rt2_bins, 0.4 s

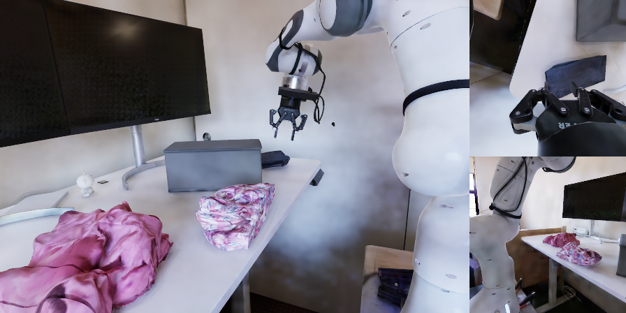R 434 -514 112, 16 13 -98, 91 36 20, 60. Camera 133 512 291, 44 -87 -23, -90 -44 -4

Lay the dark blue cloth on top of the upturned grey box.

0 132 119 128 119 130 139 82
